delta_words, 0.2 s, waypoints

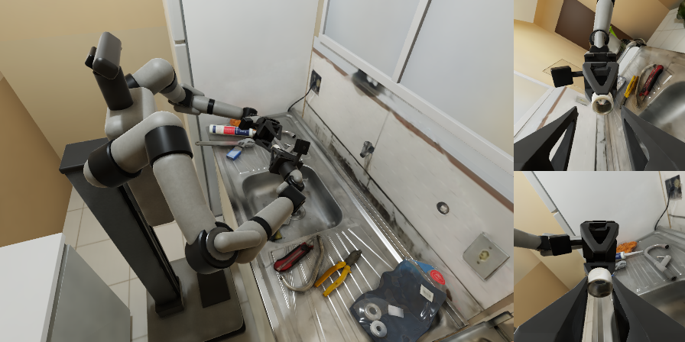R 68 595 714, -31 1 95, 83 50 26, 28. L 60 592 747, 31 1 -95, -47 87 -14, 54. Camera 854, 0 70 72, 100 0 0

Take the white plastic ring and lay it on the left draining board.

R left 1 down 1 tipaway 0 close 28 L right 2 near 10 tipaway 0 open 1
